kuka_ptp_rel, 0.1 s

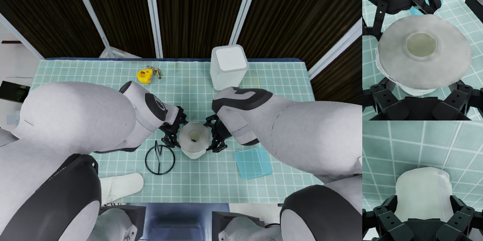R joints 31 5 -19 -152 62 138 -9, 364 -91 70, -11 55 -83, -98 -20 0, 85. L joints -28 9 6 -145 -66 137 97, 366 -3 79, -18 -59 -79, -96 29 0, 85. Camera 122 0 862, 37 2 -93, 6 -100 1

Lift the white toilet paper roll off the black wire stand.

R: PTP_REL {A1 -0.32, A2 -0.27, A3 -0.50, A4 -0.04, A5 -0.84, A6 -0.35, A7 0.06}
L: PTP_REL {A1 0.46, A2 -0.22, A3 0.42, A4 0.00, A5 0.82, A6 -0.49, A7 -0.03}
